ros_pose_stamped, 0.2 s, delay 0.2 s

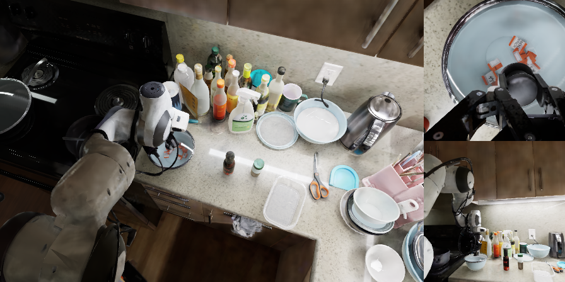R 606 281 62, 0 0 -100, 26 97 0, 35. Camera 355 -148 1011, 34 29 -89, 64 -77 0
pose: {position: {x: 0.6062, y: 0.2806, z: 0.0618}, orientation: {x: -0.129, y: -0.992, z: -0.002, w: 0.002}}
gripper: {position: 0.0351}

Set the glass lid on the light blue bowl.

pose: {position: {x: 0.6070, y: 0.2803, z: 0.0612}, orientation: {x: -0.127, y: -0.992, z: 0.000, w: -0.002}}
gripper: {position: 0.0651}
